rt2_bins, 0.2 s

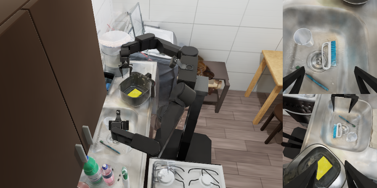R 538 9 432, -19 56 -80, 95 32 0, 49. L 512 296 222, 13 -62 -78, -97 -23 1, 91. Base. Camera 155 1113 1470, 16 -67 -73, -97 -24 0

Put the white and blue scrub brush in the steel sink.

0 128 128 128 128 128 128 127 128 128 128 129 128 128 20 128 128 128
